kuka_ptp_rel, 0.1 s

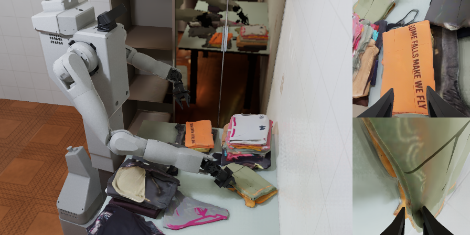R joints -37 -14 36 46 79 21 26, 806 -120 66, 60 31 -74, 46 61 64, 20. L joints -35 46 12 -118 -7 1 46, 399 310 199, 50 -57 -65, -86 -25 -44, 38. Camera 962 -1461 1389, -27 78 -56, 94 33 0

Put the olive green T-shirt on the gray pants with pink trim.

R: PTP_REL {A1 0.01, A2 0.00, A3 0.02, A4 -0.06, A5 0.02, A6 -0.01, A7 -0.05}
R: GRIP(0.0)
L: GRIP(37.9)
